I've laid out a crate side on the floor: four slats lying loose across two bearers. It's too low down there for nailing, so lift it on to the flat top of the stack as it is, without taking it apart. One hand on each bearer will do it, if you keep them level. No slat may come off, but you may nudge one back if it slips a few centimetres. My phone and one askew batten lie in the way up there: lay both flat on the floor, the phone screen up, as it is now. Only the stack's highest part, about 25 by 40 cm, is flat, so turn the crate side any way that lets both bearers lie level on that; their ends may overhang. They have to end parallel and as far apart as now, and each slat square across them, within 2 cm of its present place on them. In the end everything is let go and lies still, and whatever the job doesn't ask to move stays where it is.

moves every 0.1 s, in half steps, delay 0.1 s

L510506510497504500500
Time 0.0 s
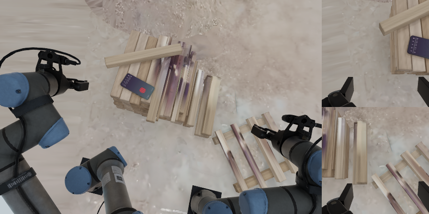C575 R611675274511589545597500477088 L429672319509588546597501478087

L521514519496510501500
L540526537491520503500
L551534549490526504500
L570546566486534505500
L579554577484540506500
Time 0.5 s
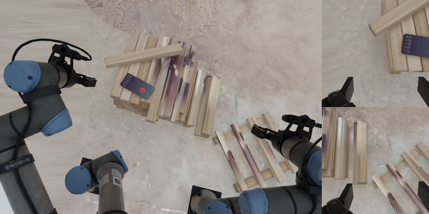C575 R611675274511589545597500477088 L438678328514592538593501463087

L589558584483544508500
L587560585484544509500
L589558584485544511500
L587560585487544512500
L587560585485544514500
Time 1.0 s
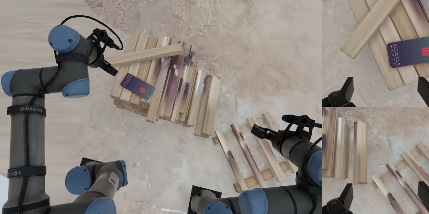C575 R611675274511589545597500477088 L456691345517596521576501435087

L587562585487544515500
L589560584487544515500
L589560584490546515500
L586560584490544515500
L583560581491542517500
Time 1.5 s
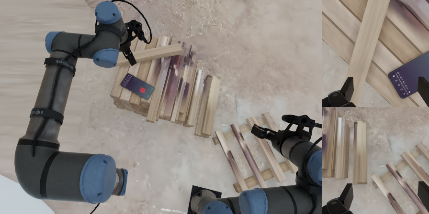C575 R611675274511589545597500477088 L478706366509599505545501411087

L572552569492536515500
L561544560495532513500
L541530541497522508500
L530520529497514506500
L514510512498506504500
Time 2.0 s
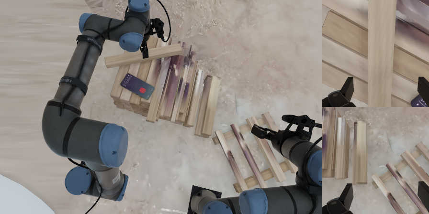C575 R611675274511589545597500477088 L490715378501600500525500403087

L508504506
hold
hold
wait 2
L500520503
L499538501
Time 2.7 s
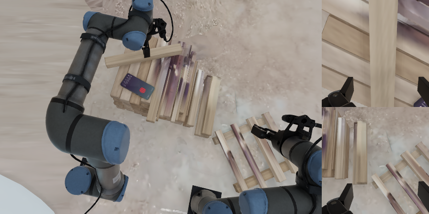C575 R611675274511589545597500477088 L491715379500600500523500403087

L500564500500500500486
L500574500500500500486
L500566500500500500485
L500548500
L499522499500500500460
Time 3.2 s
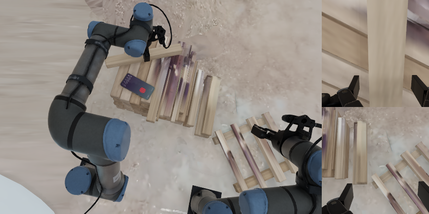C575 R611675274511589545597500477088 L491728379500600500524500403072

L500510500499500499460
L500500500499500499460
L500500500500500500460
L497500500500500500460
L499500501500500500460
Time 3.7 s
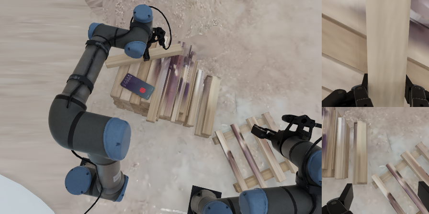C575 R611675274511589545597500477088 L491730379500600500523500403046

L499500501500500500460
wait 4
L500478500
L500456500
L497446503
L495450507
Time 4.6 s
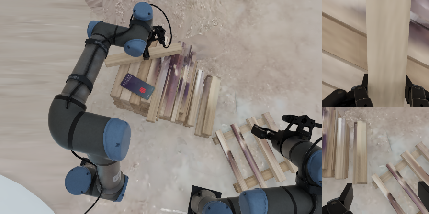C575 R611675274511589545597500477088 L491725379500600499524499403046

R484506506499496501500 L471470513
R468512516497490500500 L450480517501498499490
R437524532493482501500 L406488511
R416530542490476501500 L381484504501496499490
R390540553489470502500 L357482493500496500490
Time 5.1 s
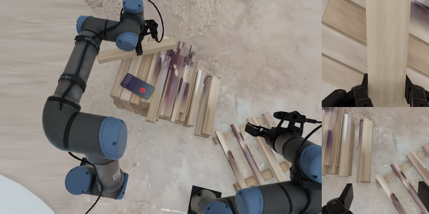C575 R601678279506590542599500487088 L476721382500600499525499403046

R380542556487466501500 L353480489501494501490
R373546560487464501500 L351480483
R375546562486464499500 L351480480501496501490
R375546562487464498500 L352482479500496500490
R375544562487462498500 L352482479
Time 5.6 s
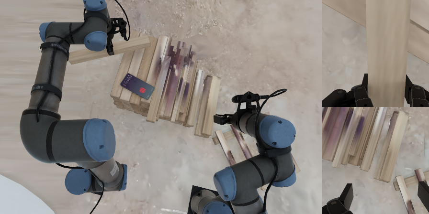C575 R576687291496594534599500512088 L446718379500600500528500404046

R373544560487462498500 L351494477501496499490
R373544560486464497500 L352506476501494499490
R373544560487464495500 L362536475500494500490
R375544562489464494500 L371556475500494500490
R375546562489464494500 L396592476500494500490
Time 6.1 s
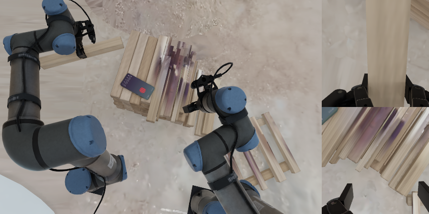C575 R544699306491597521590500543088 L410722373500600500532500405046

R375546562489464494500 L414616478500494500490
R373546560489464494500 L450638481500494500490
R373546560488462492500 L468644483
R373546560489464491500 L489648485500496500490
R376546560490464490500 L496650487500496500490
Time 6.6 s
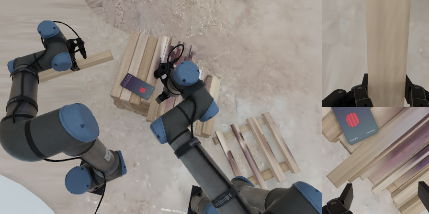C575 R518708319492599510576500565088 L398749369500600500536500407046

R377546559490464490500 L502650487
R377548559490462490500 L502650487500496500490
R389542554492468491500 L503642489500496500490
R402538547495472491500 L502636490
R432526533496480493500 L502608493
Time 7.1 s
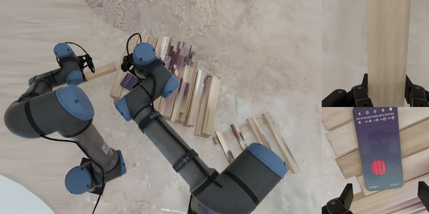C575 R491718333497600502556500583088 L398783367500600500539500408046

R452520522497486494500 L500586497
R478510509499494499500 L500552500
R490504504 L500536500
L501514499
L501508499
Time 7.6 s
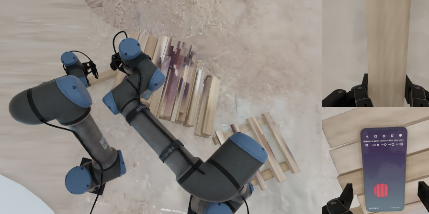C575 R483721336500600500549500587088 L398798366500600500539500408046

hold
hold
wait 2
R501518501 L500498500500498500540
R503536503 L500498500500498500540
R503558503 L500498500500498500540
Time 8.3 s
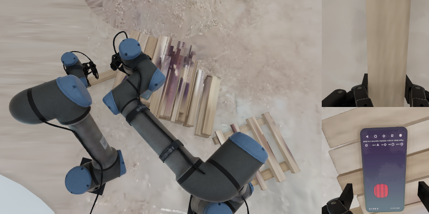C575 R483723337500600500549500587088 L398799366500600500540500408050

R503568503 L500498500500500500534
R501558501 L500482500500500500522
R501540501 L500466500500500500510
R500526500 L500430500
R501524499 L499406501
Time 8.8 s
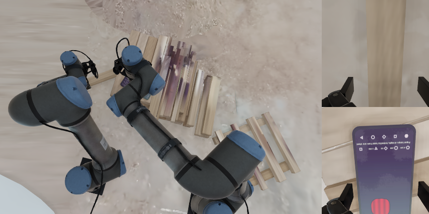C575 R484734337500600500549500587088 L398794366500600500540499408087

R501516499499500499460 L498374504
R500508500499500499460 L500362503
R500504500499500499460 L499350501
R500502500500500500460 L499350501
R500502500500500500460 L499350501
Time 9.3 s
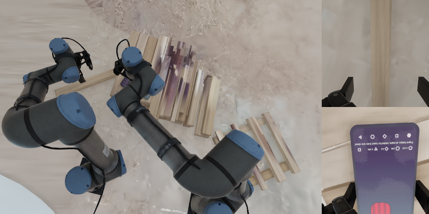C575 R484736337500600500549500587080 L398766366501600500540500408087

R500502500500500500460 L499350501
L499362501
L499372501
L499408501
L499434501
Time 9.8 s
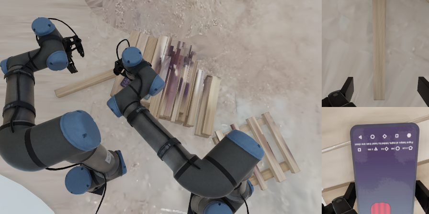C575 R484736337500600500549500587080 L398732366500600500540500408087

L499470501
L499486501
hold
hold
R500482500
R500460500
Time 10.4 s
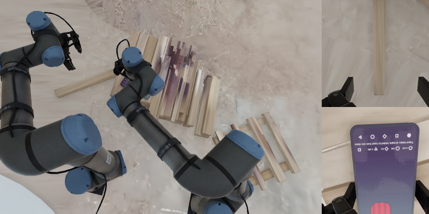C575 R484735337500600500549500587080 L398729366500600500540500408087

R500444489
R502442479
R510454447501496501490
R516466423500494500490
R527474388500492500490
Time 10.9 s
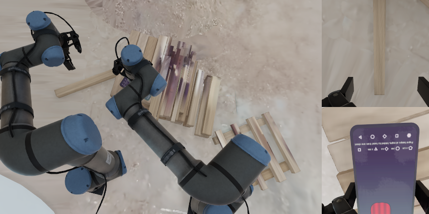C575 R486725329500600500547500588080 L398729366500600500540500408087

R533476374500492500490
R542482360501490501490
R543486362501490501490
R546494362501490501490
R548496363501490501490
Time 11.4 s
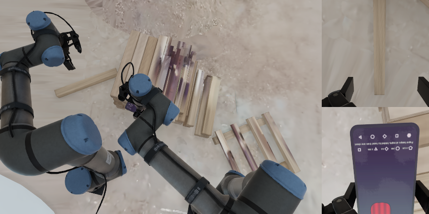C575 R495723298501600500541500591080 L398729366500600500540500408087

R550508363501490501490
R550516363500490500490
R549542373500488500490
R545560381500488500490
R540592402501488501490
